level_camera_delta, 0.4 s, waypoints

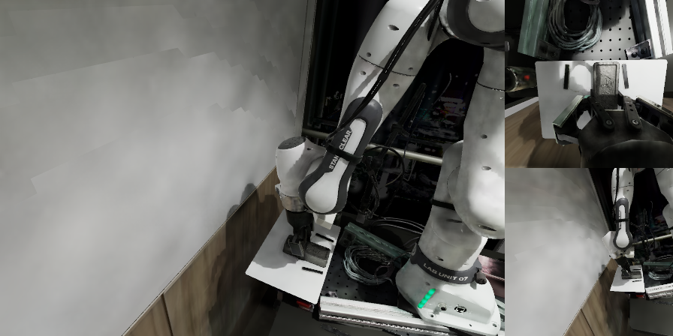R 153 653 579, 18 98 -9, -44 -1 -90, 51. Camera 717, 0 54 84, 100 0 0

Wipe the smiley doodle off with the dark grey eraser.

R500500500500500500520
